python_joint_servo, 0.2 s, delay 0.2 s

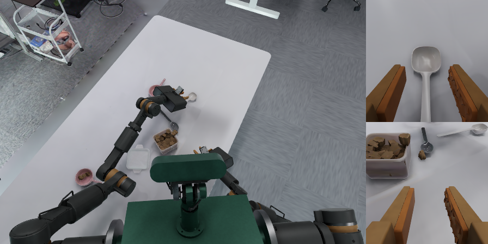R joints 133 -95 25 118 -25 -79 -145, 387 -71 96, 77 42 -48, 47 -88 -1, 21. L joints -158 -114 118 -60 -18 51 20, 695 -30 79, 51 -66 -55, -80 -61 0, 30. Camera -38 21 1094, 50 -3 -87, -6 -100 0
right.servo_j([2.327, -1.657, 0.440, 2.058, -0.432, -1.373, -2.524])
right.gripper.move(0.021)
left.servo_j([-2.755, -1.996, 2.056, -1.052, -0.315, 0.892, 0.352])
left.gripper.move(0.030)

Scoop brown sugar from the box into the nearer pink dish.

left.servo_j([-2.748, -2.001, 2.039, -1.091, -0.299, 0.930, 0.353])
